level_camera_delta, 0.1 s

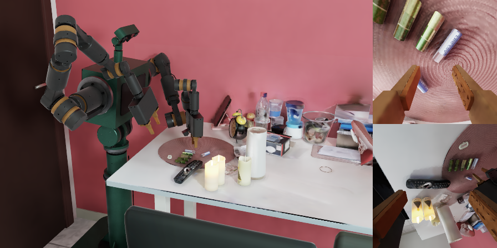R -129 602 1623, 37 92 17, 29 -29 91, 61. L 37 756 1812, 1 100 2, -25 -2 97, 32. Camera 814, 0 34 94, 100 0 0

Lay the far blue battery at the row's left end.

R501501502500500500499 L514501491504481494499
